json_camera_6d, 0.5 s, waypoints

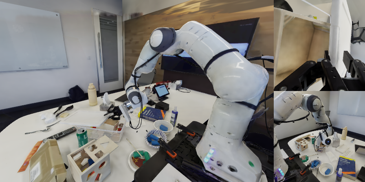R -234 197 840, -90 44 3, -44 -88 -19, 30. Camera 610, 3 -94 -34
{"arm": {"position": [-0.234, 0.197, 0.840], "rotation": [0.055, 0.189, -0.980, -0.436, -0.879, -0.194], "gripper": 0.030}}

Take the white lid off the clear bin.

{"arm": {"position": [-0.228, 0.171, 0.828], "rotation": [0.080, 0.244, -0.966, -0.259, -0.931, -0.257], "gripper": 0.000}}
